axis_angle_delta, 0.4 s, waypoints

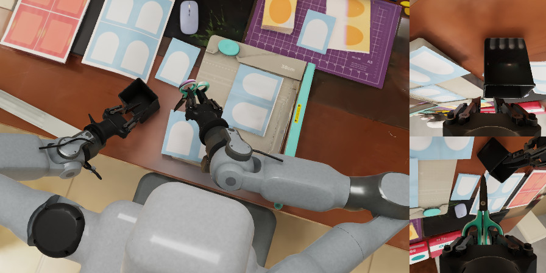R 423 101 287, 64 50 -59, -33 86 38, 22. L 374 244 130, 74 -39 -55, 46 89 0, 25. Camera 35 -58 1589, 21 7 -97, 31 -95 0

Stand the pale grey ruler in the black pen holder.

right position: -1.8 4.5 -0.5; rotation: -0.62 -0.54 0.57 10.3; gripper: 0.0
left position: -2.4 3.6 3.0; rotation: -0.27 0.46 0.84 10.1; gripper: 2.5
